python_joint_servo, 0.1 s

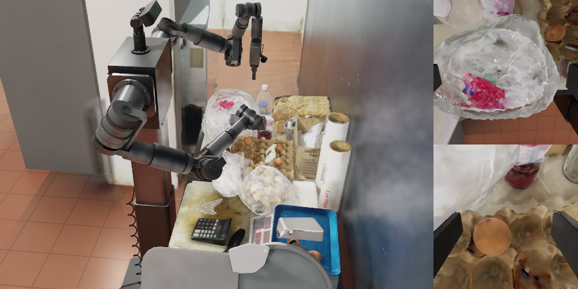R joints 148 -111 -135 -53 50 67 -35, 421 244 164, 13 69 -71, 99 -12 7, 57. L joints -148 -62 126 -119 -78 134 -70, 420 401 371, 0 -2 -100, -3 -100 2, 80. Camera 449 -1623 1348, -8 82 -56, 99 10 0
right.servo_j([2.581, -1.943, -2.362, -0.925, 0.871, 1.171, -0.605])
right.gripper.move(0.057)
left.servo_j([-2.579, -1.083, 2.194, -2.070, -1.358, 2.332, -1.222])
left.gripper.move(0.080)

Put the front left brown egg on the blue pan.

right.servo_j([2.596, -1.957, -2.411, -0.894, 0.915, 1.149, -0.618])
